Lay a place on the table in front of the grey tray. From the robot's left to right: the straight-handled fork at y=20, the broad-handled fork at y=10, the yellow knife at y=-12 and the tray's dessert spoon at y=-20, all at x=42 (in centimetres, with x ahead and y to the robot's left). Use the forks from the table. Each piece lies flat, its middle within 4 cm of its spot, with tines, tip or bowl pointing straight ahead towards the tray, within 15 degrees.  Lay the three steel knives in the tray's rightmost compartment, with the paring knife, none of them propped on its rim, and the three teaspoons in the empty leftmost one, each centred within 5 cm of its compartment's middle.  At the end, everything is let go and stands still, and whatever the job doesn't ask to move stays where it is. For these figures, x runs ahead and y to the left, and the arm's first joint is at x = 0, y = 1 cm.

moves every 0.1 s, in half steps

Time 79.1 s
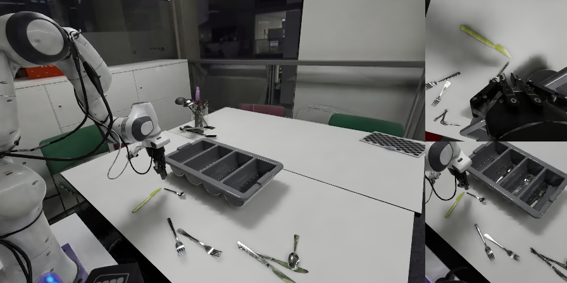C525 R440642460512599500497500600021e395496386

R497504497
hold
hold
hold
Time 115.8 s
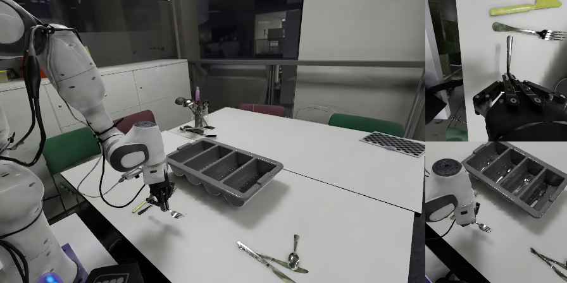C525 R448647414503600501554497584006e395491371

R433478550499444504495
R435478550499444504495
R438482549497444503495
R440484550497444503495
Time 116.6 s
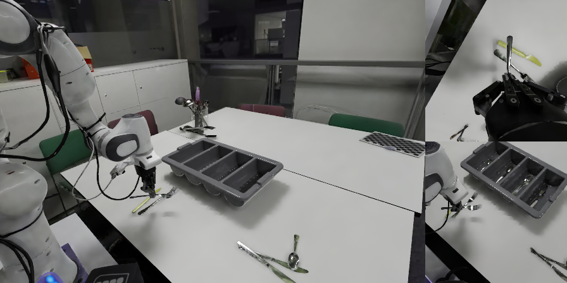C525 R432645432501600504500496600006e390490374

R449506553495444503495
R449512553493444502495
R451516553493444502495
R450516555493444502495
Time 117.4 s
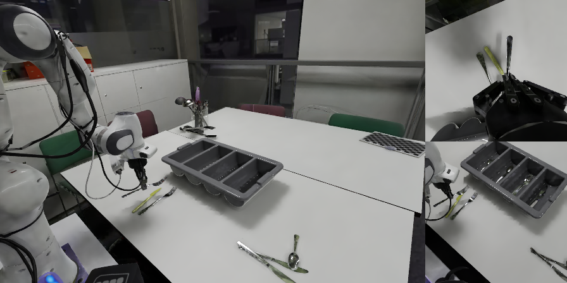C525 R418648450500600504447497585006e389494383

R455524553494446500495
R460528546494450500495
R472526533492462499495
R484532518492476499495
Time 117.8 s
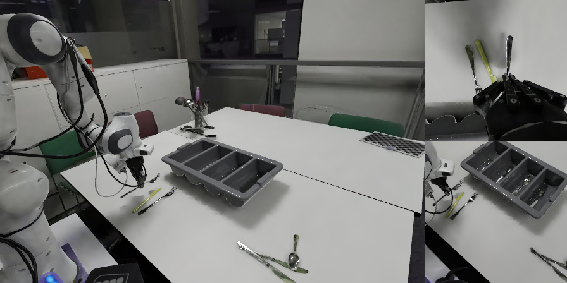C525 R412651457499600503430497571006e390496388

R493534508494486498495
R496534501494492498495
R497532501496494499495
R497528503499494497495
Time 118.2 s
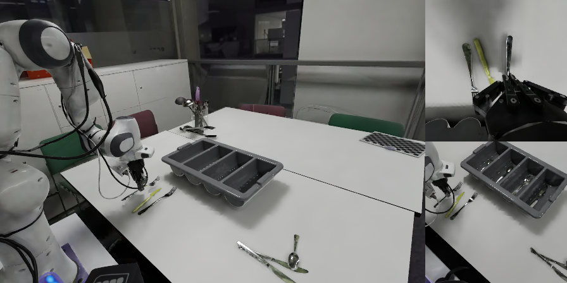C525 R412655457498600501427498569006e391499392

R499522504
R499520504
R497520503
R497520503
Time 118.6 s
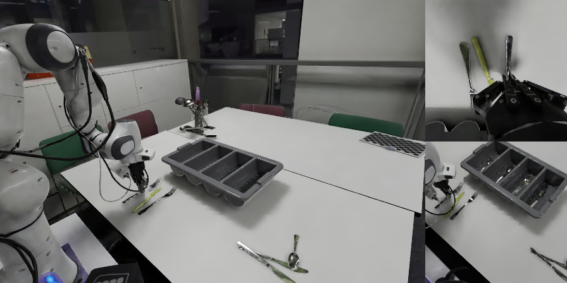C525 R412658457498600502427498568006e392501394

R497516501
R497510501
R497506503
R497502503
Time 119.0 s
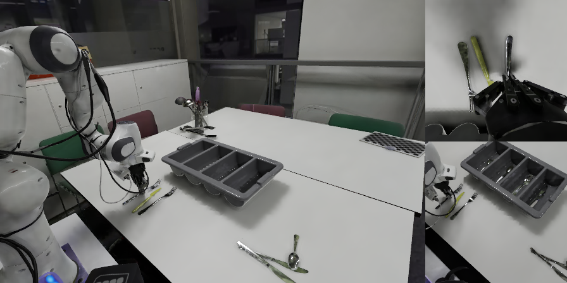C525 R412660458498600501427498568006e392502396

hold
hold
hold
hold
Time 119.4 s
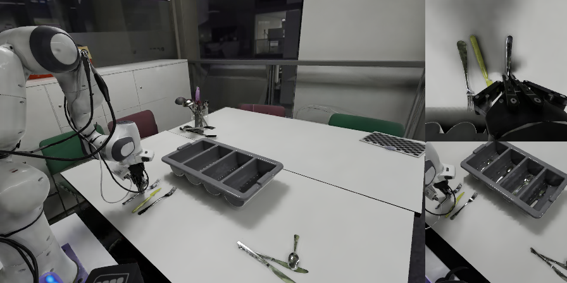C525 R411660458499600501425498566006e392502396

R504500499
hold
hold
hold
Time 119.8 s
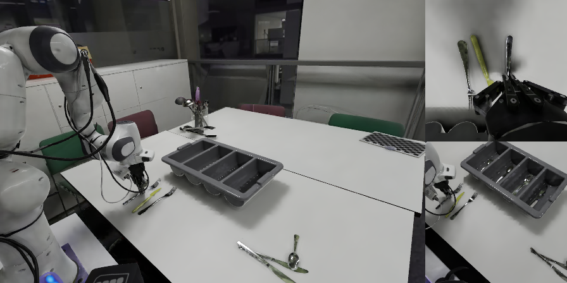C525 R411660458499600501426499567006e392502396

hold
hold
R498500499498500499529
R501500498498500499529
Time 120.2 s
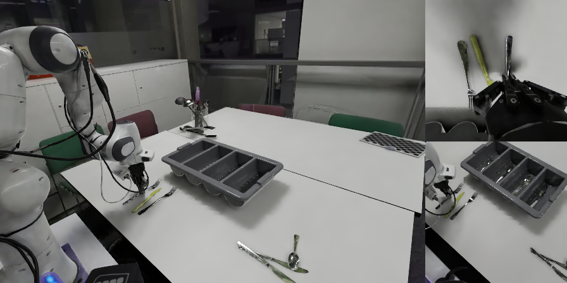C525 R411660458500600501426499567013e391502396

R499500497500500500527
R499500497499500502517
R501476496499500502507
R502454494
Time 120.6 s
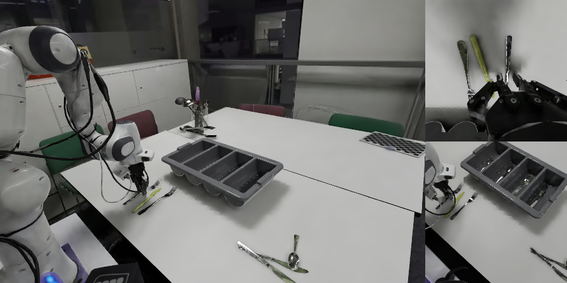C525 R411660458500600501426499567035e391501395

R514428477499488502500
R526408458497478501500
R531414443497472501500
R530430434497472501500
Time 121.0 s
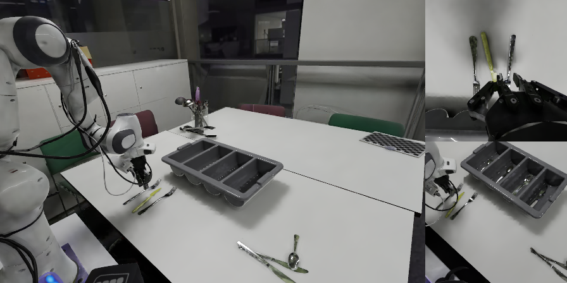C525 R416651457500600502421499561035e390497389

R521450435497474501500
R510466444497478501500
R505474453497480501500
R503478459497482503500
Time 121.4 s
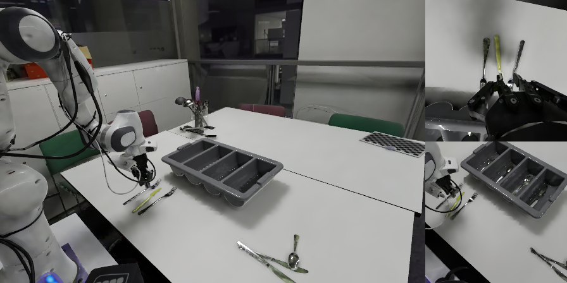C525 R419647452500600501416500554035e390494383

R504478461497484503500
R505478464499486504500
R504476463499486502500
R501478465499488502500
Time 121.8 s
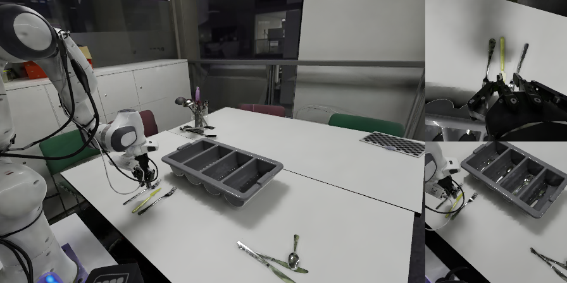C525 R421646449500600501413500550035e390493381

R497480470499490502500
R495482475499492504500
R495484477499494504500
R494486479499494504500
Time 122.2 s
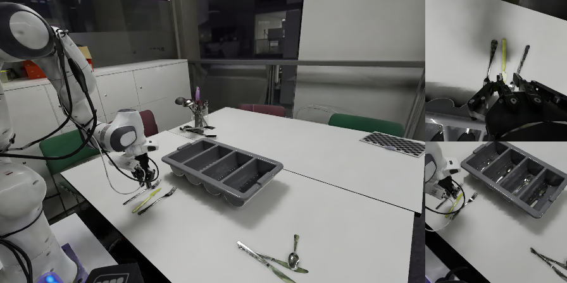C525 R421645448500600501412500548035e390492380

R494486481
R492486480
R493486483
R495490488
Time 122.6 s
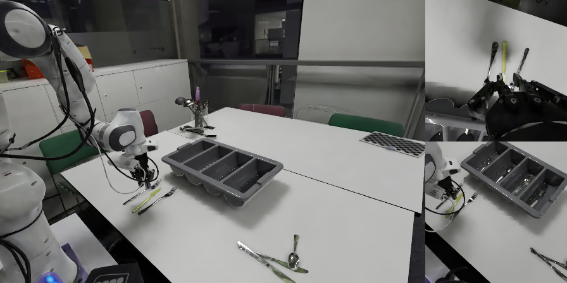C525 R420644446499600501411499546035e389492378

R498494493
hold
hold
R499504502
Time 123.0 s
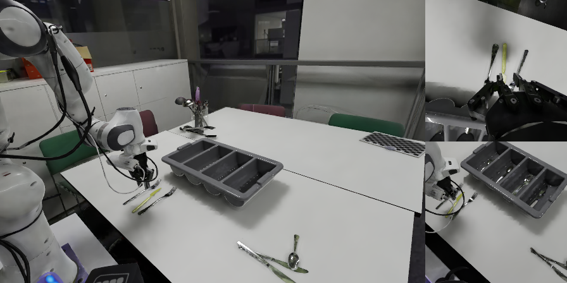C525 R420643445499600501411499546035e389491377

R501504504
R501504503
R501504503
R501504503
R501504503
R501504503
R501504503
R497526497
R494546492
R493562489
R494568492
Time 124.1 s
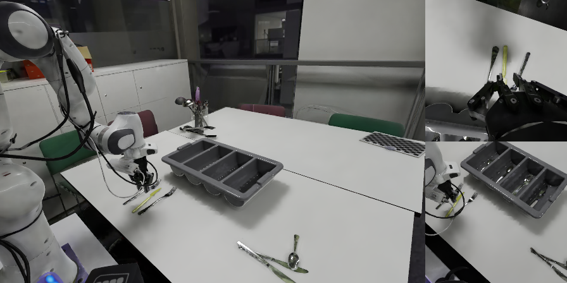C525 R419648444498600499411499546035e391493380

R496562494
R498546499
R499536502
R502528507
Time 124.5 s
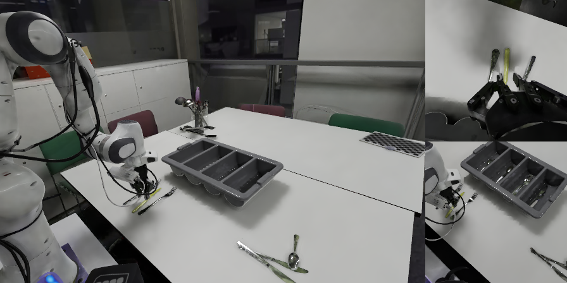C525 R418655442498600499411499546035e393496386

R501526509
R503524509
R503522511
R505522512
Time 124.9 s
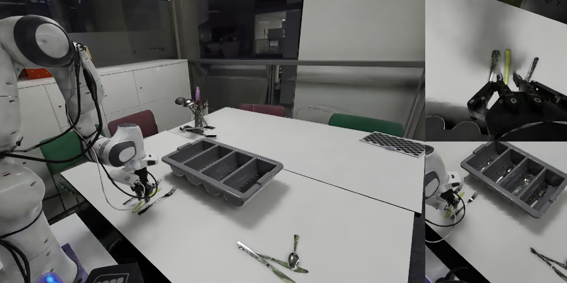C525 R418658441498600499411499546035e395498388

R504522514
R504518514
R504514514
R506508515
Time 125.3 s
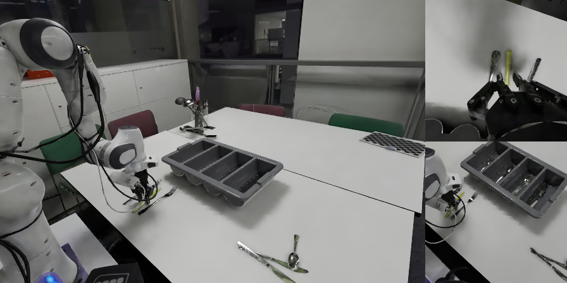C525 R418661441498600499411499546035e396499390

R506504515
R506502515
R504502514
R503504511
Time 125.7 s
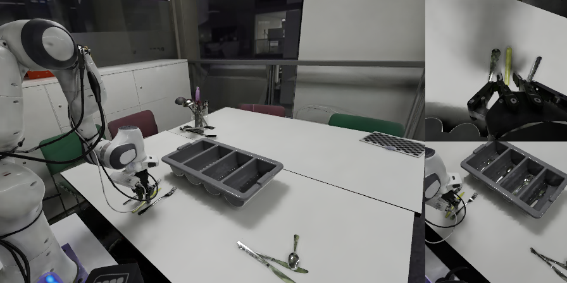C525 R419661442498600500411498546035e396499390

R502504507
R501504504
hold
hold
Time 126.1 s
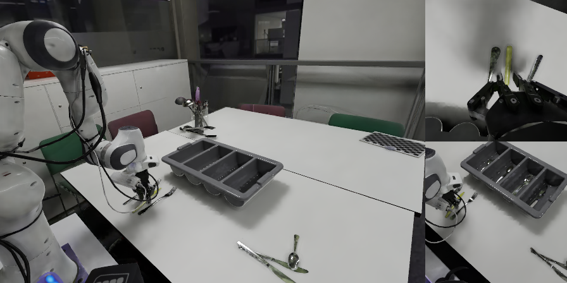C525 R419661443499600501411498546035e396499391

hold
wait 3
R501500498500502500466
R501500498500502500466
R499502497500502500468
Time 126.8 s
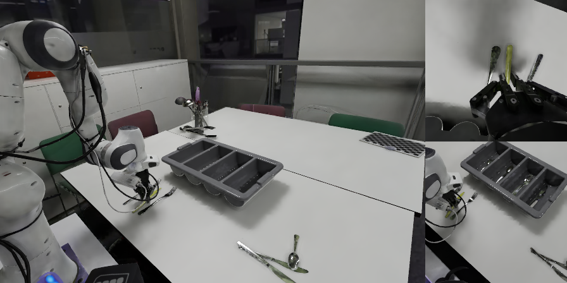C525 R419661443499600501411499546018e396499391

R495498496498500499479
R495496496498500499488
R495496496498500499488
R501464492500502500488
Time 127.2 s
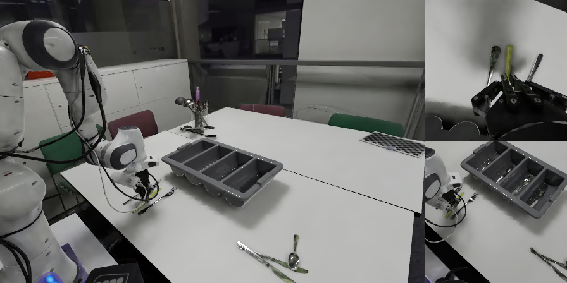C525 R419661444499600501411499546013e395499390

R504432489
R524414470500506500490
R541406450497508501490
R559418429497512501490
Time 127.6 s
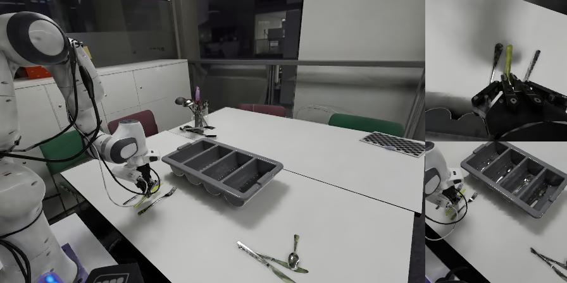C525 R423653443500600502412499548013e394496385

R565434416497512501490
R565450412497510503490
R562460413497510503490
R561468417499510504490
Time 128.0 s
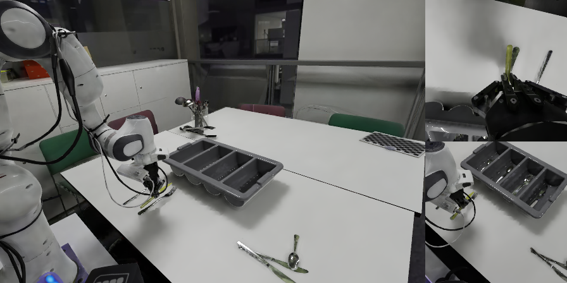C525 R435648433501600501415500553013e394492377

R560472421499510504490
R558476420499510504490
R557478422499510504490
R557484422499510504490
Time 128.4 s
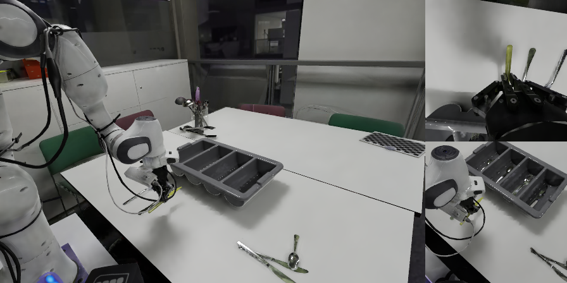C525 R446647424501600501418500558013e396492374

R558488424499510504490
R558492424499510504490
R560498427499510504490
R560504431500510506490
